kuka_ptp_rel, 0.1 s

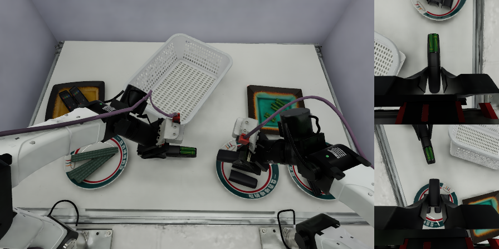R joints 19 59 34 -25 -36 -40, 213 -145 121, 29 72 -63, 95 -32 7, 32. L joints -29 94 56 -30 39 57, 251 63 82, -6 -70 -72, -100 8 1, 35. Camera 1 5 707, 47 -1 -88, -2 -100 1

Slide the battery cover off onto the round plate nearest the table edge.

R: PTP_REL {A1 -0.01, A2 -0.08, A3 0.11, A4 -0.15, A5 0.10, A6 -0.04}
R: GRIP(0.0)
L: PTP_REL {A1 0.01, A2 -0.08, A3 -0.11, A4 0.09, A5 0.04, A6 0.02}
L: GRIP(0.0)
